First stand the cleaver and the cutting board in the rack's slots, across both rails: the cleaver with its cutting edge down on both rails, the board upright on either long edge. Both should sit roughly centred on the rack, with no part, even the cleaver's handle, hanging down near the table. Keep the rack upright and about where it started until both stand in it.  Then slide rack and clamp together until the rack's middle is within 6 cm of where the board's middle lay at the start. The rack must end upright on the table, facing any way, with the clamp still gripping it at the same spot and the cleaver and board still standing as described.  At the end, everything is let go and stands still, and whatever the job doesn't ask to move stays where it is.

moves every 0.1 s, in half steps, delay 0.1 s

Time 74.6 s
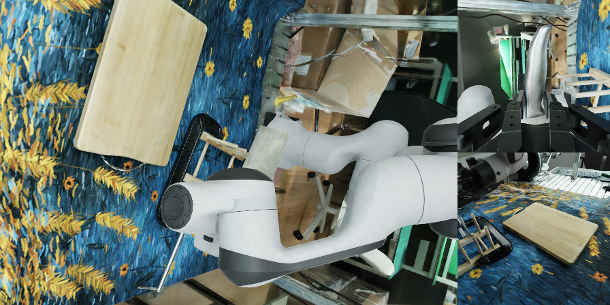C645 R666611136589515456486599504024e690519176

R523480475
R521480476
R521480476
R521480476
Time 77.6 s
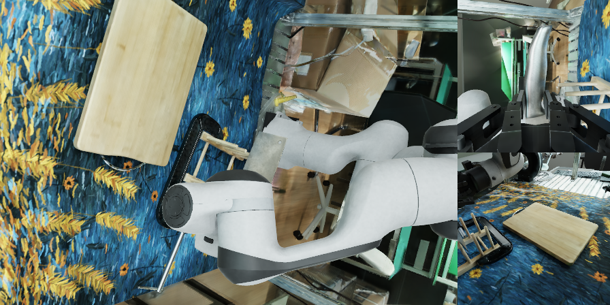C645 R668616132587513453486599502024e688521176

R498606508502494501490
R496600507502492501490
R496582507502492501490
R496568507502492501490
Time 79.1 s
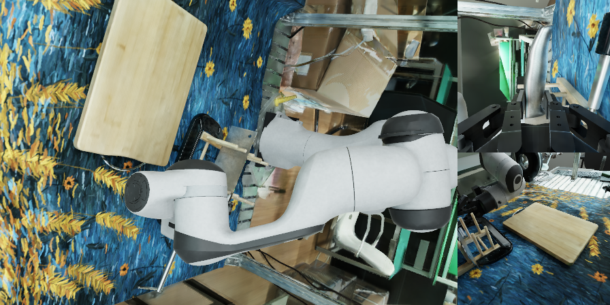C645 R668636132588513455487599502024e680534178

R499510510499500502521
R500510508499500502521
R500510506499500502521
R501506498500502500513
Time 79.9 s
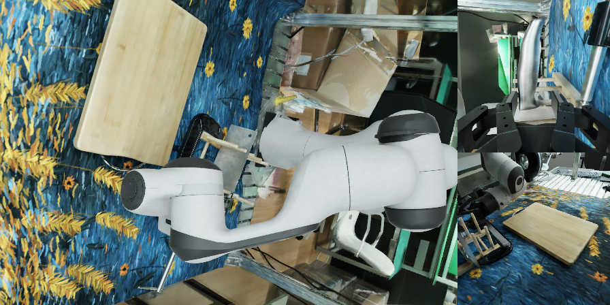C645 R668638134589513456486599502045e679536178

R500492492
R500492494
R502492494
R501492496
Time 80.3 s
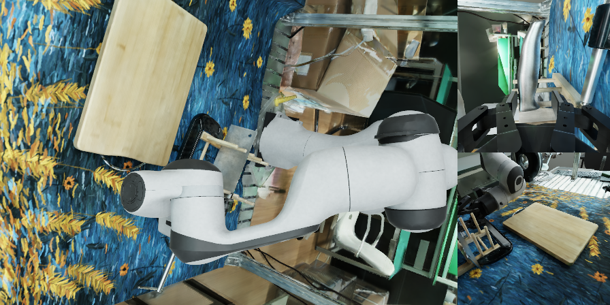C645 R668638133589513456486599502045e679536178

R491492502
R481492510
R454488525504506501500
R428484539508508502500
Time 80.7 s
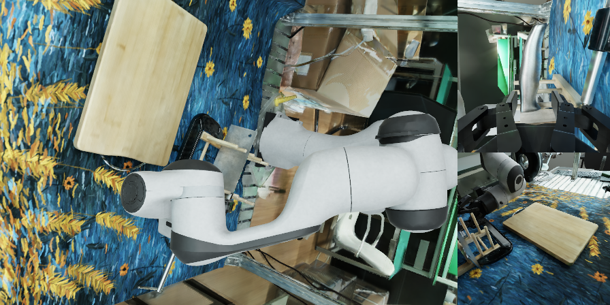C645 R666638134588515456485599502045e680535178

R415476548526522505500
R414468552540536506500
R422466552551546509500
R431466550558550515500
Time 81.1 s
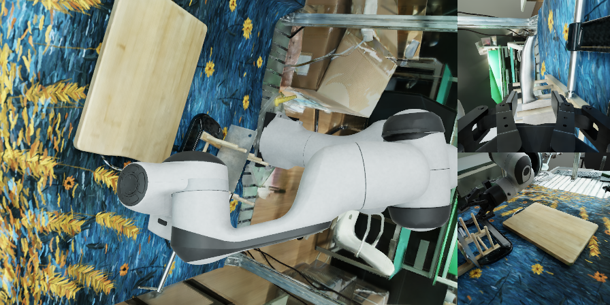C645 R653635139580527447481596520045e682531179

R440468547560552516500
R451470539562552516500
R457474536562552516500
R459478537564552515500
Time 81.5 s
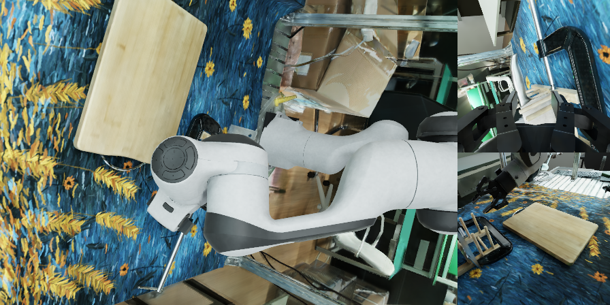C645 R641632146561551440482583552045e690519177

R459482537562554514500
R457484538562554516500
R455490538562554516500
R455494540562552516500
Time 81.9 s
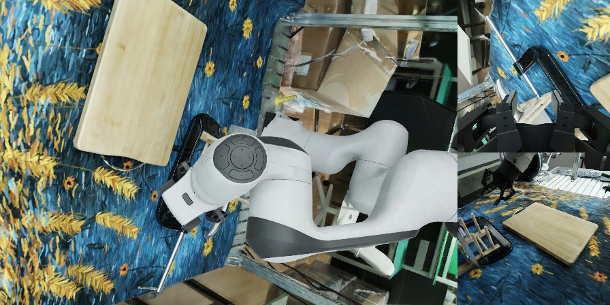C645 R631630153539574446493561579045e699508171

R453498539562552516500
R450502541562552516500
R449510545564550517500
R448516550564550515500
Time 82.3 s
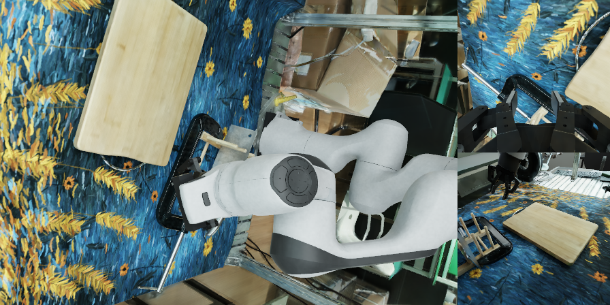C645 R621629159518591463513535593045e705502164

R445528552562548514500
R441536551561548514500
R452554543551538511500
R460570533539528508500
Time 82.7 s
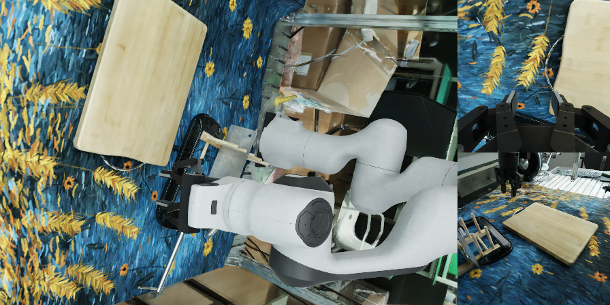C645 R612632165504599489535509593045e705501160

R476578523524518504500
R485580519516510502500
R489564518510504501500
R492548514509502498500
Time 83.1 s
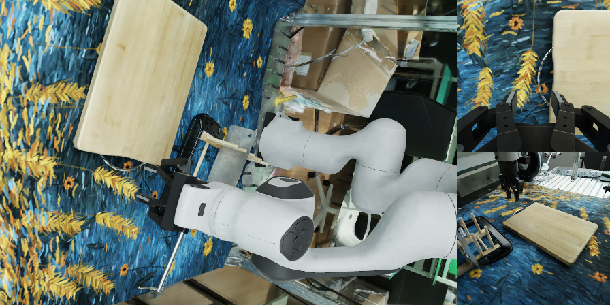C645 R610641167501600498543502590045e700504158

R493532513507500498500
R491520510
R490514508
R490514508
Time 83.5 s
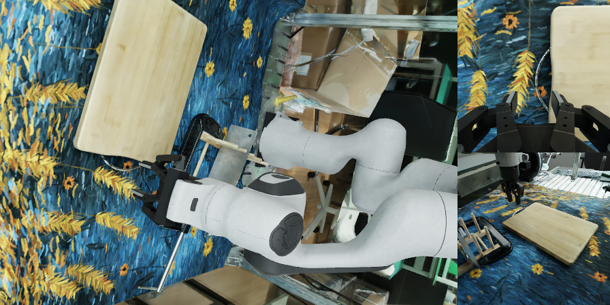C645 R610643167501600498544501590045e698505158

R490514508
R490514508
R490512506
R493508504
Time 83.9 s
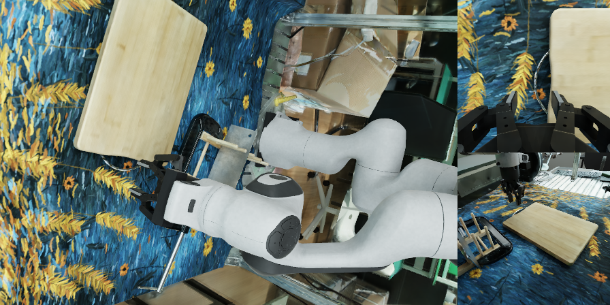C645 R609645168501600500543499590045e697506158

R498502501
hold
hold
R502496499
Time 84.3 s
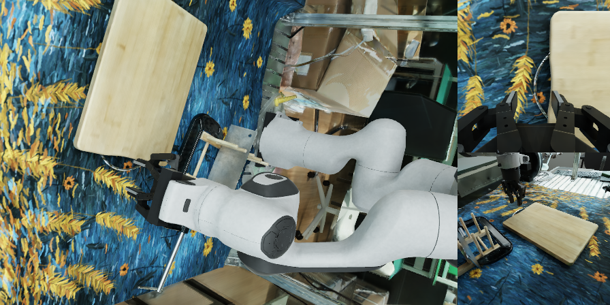C645 R608645168501600501543499590045e696507158

R502496499
R502496499
R502496499
R502496501
R502496501
R502496501
R502496501
R502496501
R504496501
R504498499
R504498499
R504500499
R504500499
R504506499498500499475
R506512500498500499475
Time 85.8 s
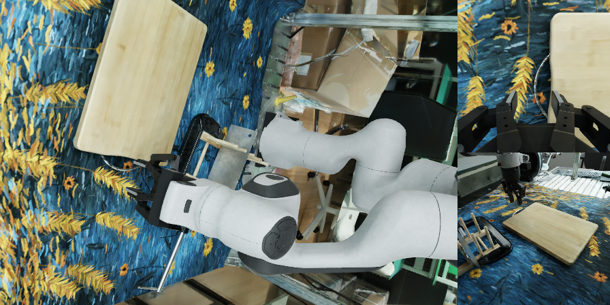C645 R608645168501600501543499590041e696507158

R504518499500500500478
R504522499500500500488
R501526498
R498528499
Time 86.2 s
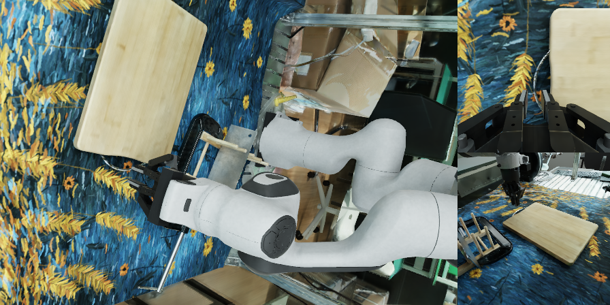C645 R610646168502600501543499590020e696507158

R496532501
R494534500
R492534500
R491534502
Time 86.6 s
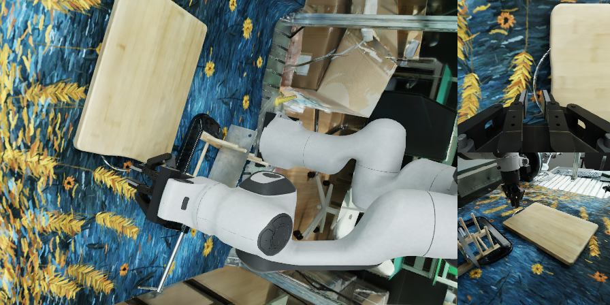C645 R610648168502600500543499590020e695508159

R491534502
R491534502
R491534502
R489536503
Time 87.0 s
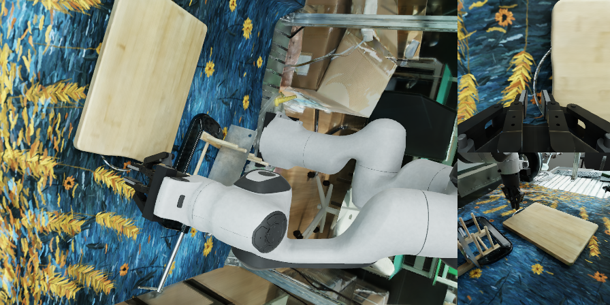C645 R610651168502600500543499590020e694509159

R489532503
R489532503
R487530503
R487528503
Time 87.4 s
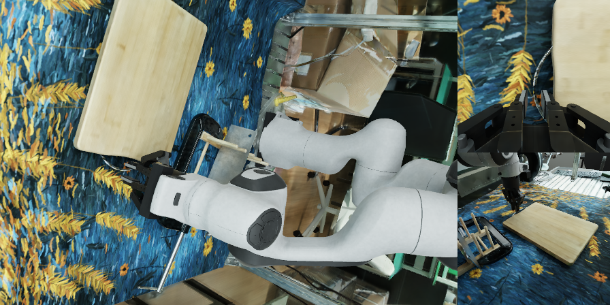C645 R611653168502600500543499590020e693510159

R487528503
R485528502
R484528504
R484528504
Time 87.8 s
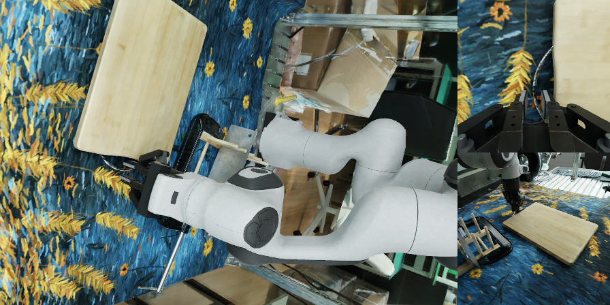C645 R611655168502600500543499590020e692511159

R484528504
R483528504
R484528504
R484528504
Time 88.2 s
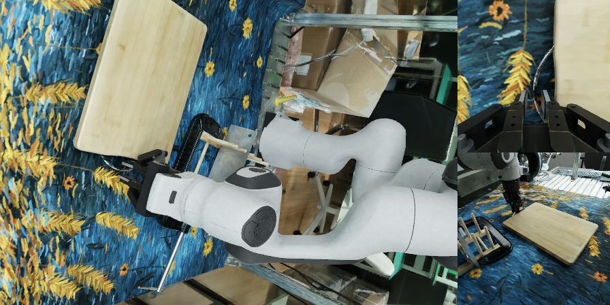C645 R611656168502600500543499590020e691511159

R486526505
R486524505
R486524505
R486524505
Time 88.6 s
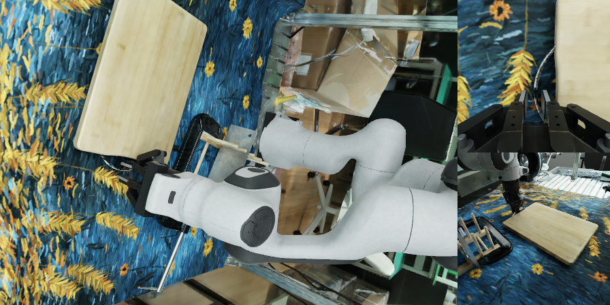C645 R610656167502600500543499590020e691512159

R488522505
R500500500
hold
R500498500
hold
R498496501
R495492503
R490494506
R486494507
R488500507
R491508504
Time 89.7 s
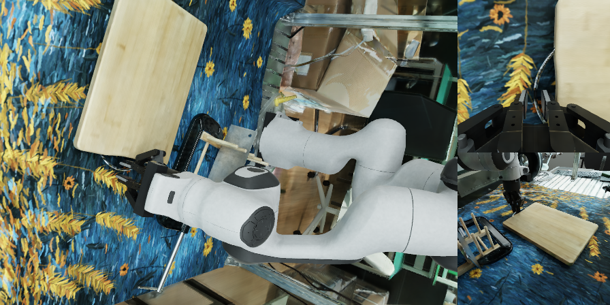C645 R609656168501600501543499590020e691512159

R493508502
R496508501
R496506501
R498506501
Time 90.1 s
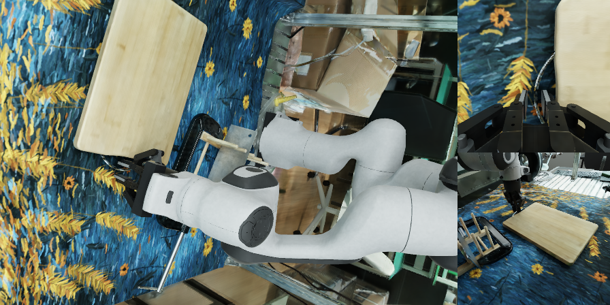C645 R609656168501600501543499590020e690512159

R498506501
R498504501
R498504501
R498504501
R498504501498500499480
R498504501498500499480
R499504502498500499484
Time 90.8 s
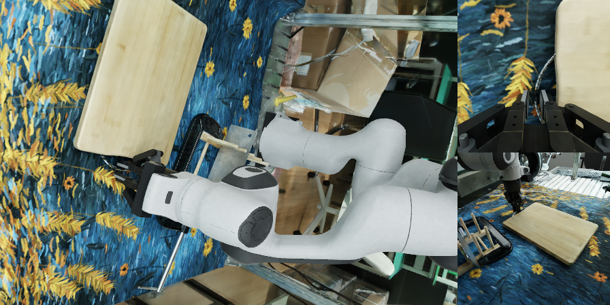C645 R609656168501600501543499590007e690512160

R500504500498498499493
R501504498498498499495
R500504500498498499495
R500504500498498499495
R500504500
R501504498
R501504498
R500504500
R500494500
R502482501494498500495
R503448505489498503495
R506414510484498506495
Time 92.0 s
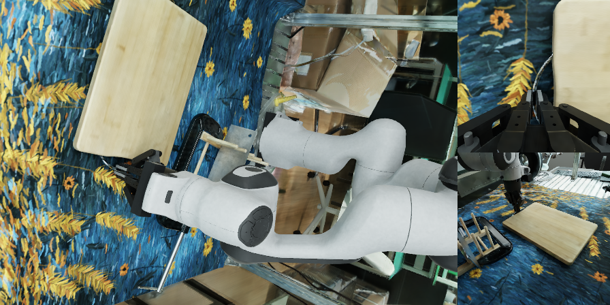C645 R608656169501600500543500590005e692512161

R511364520475498510495
R520320528470498513495
R534292538467496516495
R548282546469494517495
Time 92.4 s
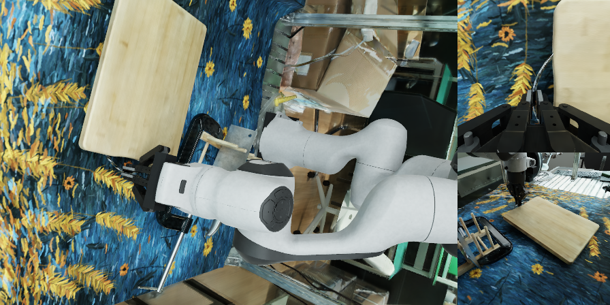C645 R606641173495599487545514588005e700506164

R561288553469492517495
R566300556468492519495
R570314564468492519495
R571326570468494521495
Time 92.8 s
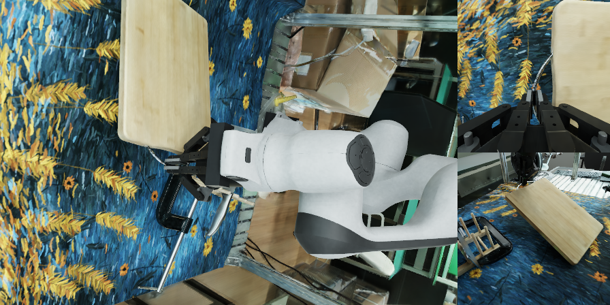C645 R611614184488595472543530585005e715496164

R572338581466494520495
R572346589466496520495
R573358600464496520495
R571368607464498520495
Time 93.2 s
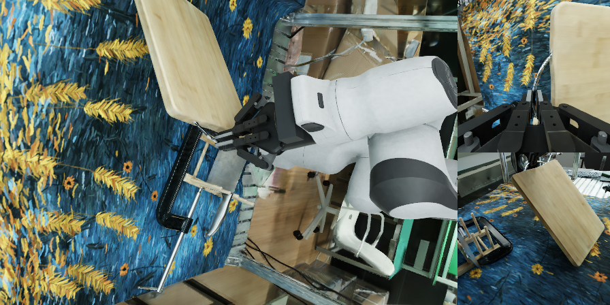C645 R622591201481588457539548579005e726493165

R574382614464498520495
R572394620464498520495
R570412619462498519495
R566426618462496519495
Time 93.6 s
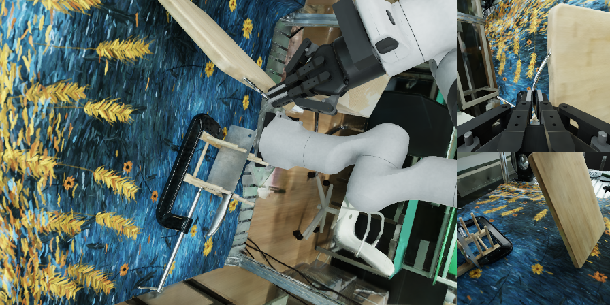C645 R632578219474580447535559572005e728493170

R556434610462496517495
R550436604467494516495
R541436587469494515495
R534430575474494514495
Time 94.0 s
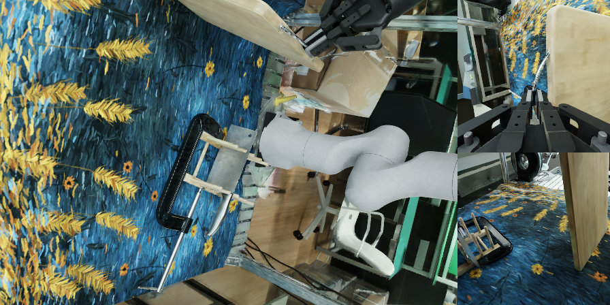C645 R642571237469571436532571563005e727498181

R526428558476494512495
R518424548478494513495
R512426534480494513495
R506426524481494516495
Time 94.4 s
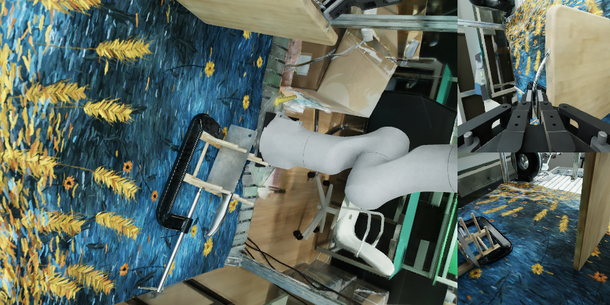C645 R648568249468565431531576557005e725504192

R501428513484494514495
R497428503486494515495
R494428492488494513495
R491430485490496514495
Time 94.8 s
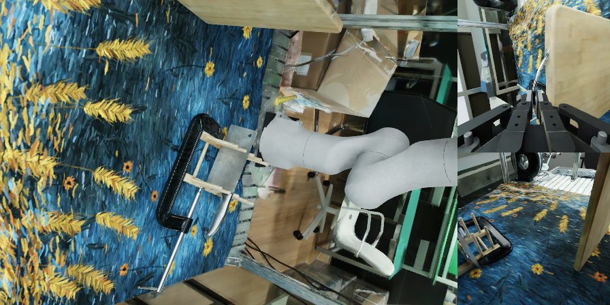C645 R649568253468563429530578555005e724507196

R489430480490496514495
R489430479492496514495
R489430479492496514495
R489430479492498514495
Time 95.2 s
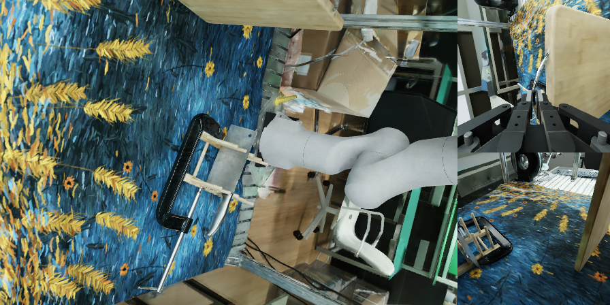C645 R649568253468562428529579555005e724508197

R490436481493498513495
R493450486496500509495
R497468489
R500484492
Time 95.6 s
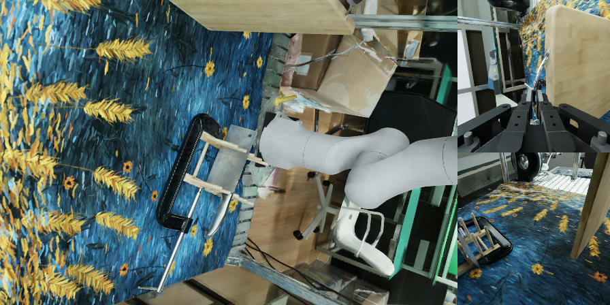C645 R648560252466558426524581553005e724508197

R502496494
R502504494
R499506496
R499506496
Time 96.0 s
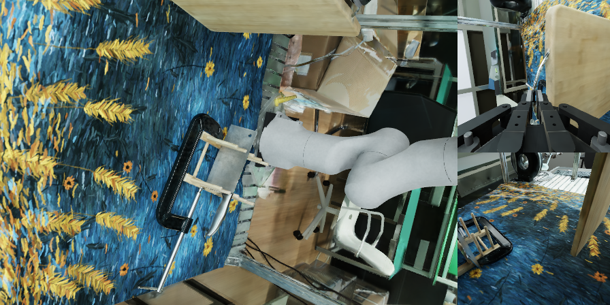C645 R648559251466558426525581553005e725507196

R499506496
R499504498
hold
hold
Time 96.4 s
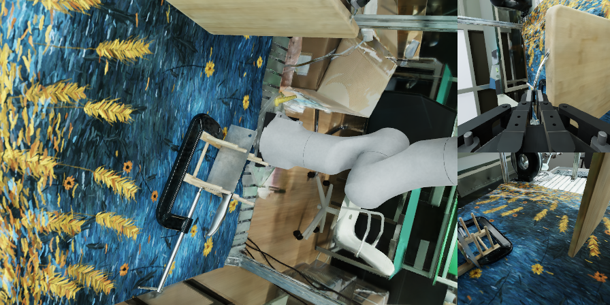C645 R648560251466557425525582552005e725507196

hold
hold
R502500499502498501495
R507502496502494501495
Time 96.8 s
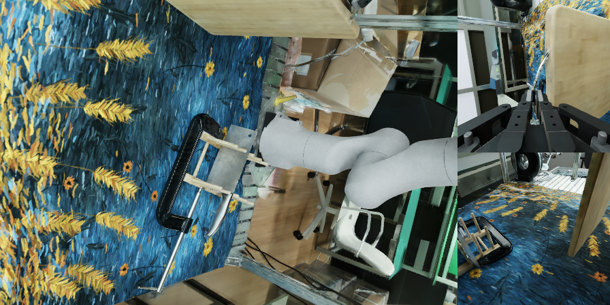C645 R648559250466558426525582552005e725507196

R522504487502486501495
R537506479502476501495
R563506465500462500495
R584508454501452498495
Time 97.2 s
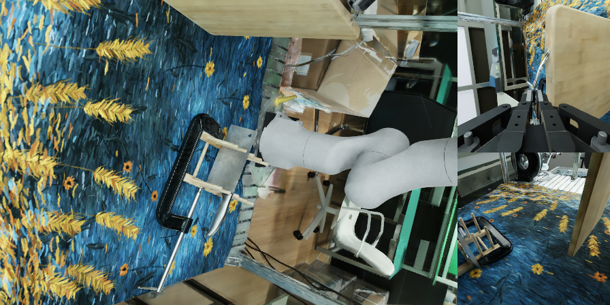C645 R650559248470557424520582553005e725506196

R604506442501440498495
R616506435502434499495
R626504427502428499495
R632502423501424498495
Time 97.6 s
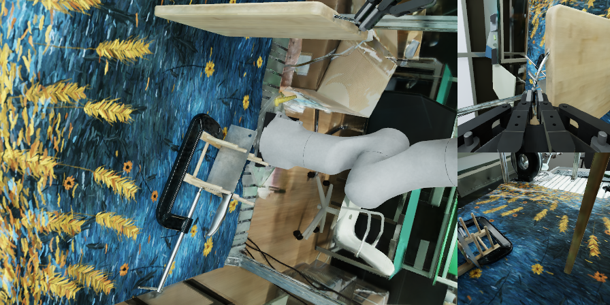C645 R663560240492558419505582558005e726505194

R637502420501422498495
R639500416499420498495
R640500414499420496495
R642498413499420496495
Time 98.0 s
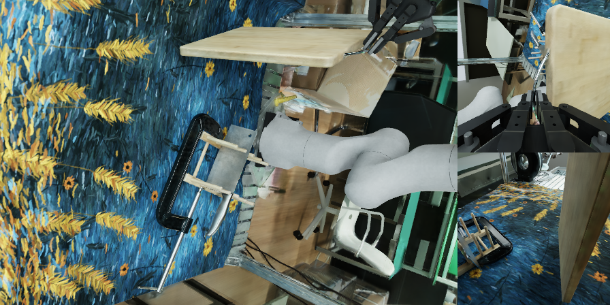C645 R680561229521559422483581556005e727500186

R642496413500420494495
R644494415500420492495
R640496423502424492495
R634498431506428493495
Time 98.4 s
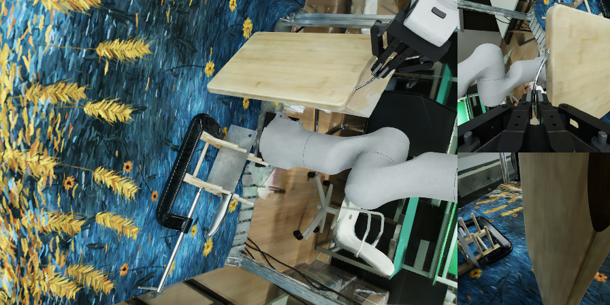C645 R697561216549557434467582547005e732493172

R622500443505434495495
R613498453505440495495
R600496464505446495495
R591494474505450497495
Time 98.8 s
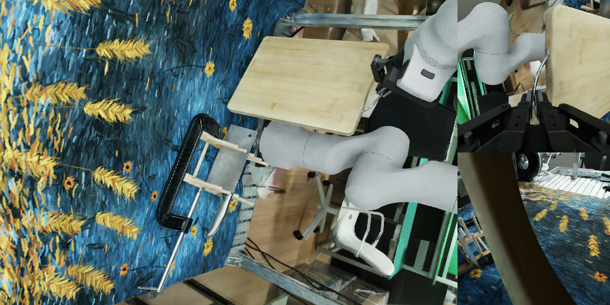C645 R711563205564558450456582538005e739489157

R576490485503456497495
R566488494503462497495
R552486505503468497495
R542486515503472497495
